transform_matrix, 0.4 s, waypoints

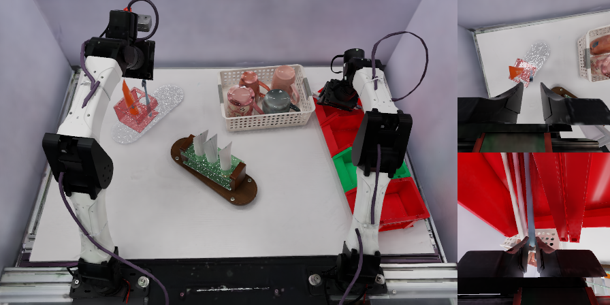R 549 -313 72, 32 4 -95, -90 31 -29, 12. L 521 240 230, 67 -2 -74, -9 -99 -6, 42. Camera -173 2 946, 52 -1 -86, -1 -100 0
right matrix: -0.285 -0.905 0.316 0.549 -0.948 0.314 0.043 -0.313 -0.138 -0.288 -0.948 0.072; gripper: 0.012
left matrix: 0.737 -0.086 0.670 0.521 -0.103 -0.995 -0.015 0.240 0.668 -0.058 -0.742 0.230; gripper: 0.042

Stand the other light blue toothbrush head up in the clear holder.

right matrix: -0.248 -0.899 0.361 0.548 -0.950 0.298 0.090 -0.288 -0.188 -0.321 -0.928 0.117; gripper: 0.000
left matrix: 0.771 -0.131 0.623 0.475 -0.015 -0.982 -0.189 0.185 0.637 0.136 -0.759 0.268
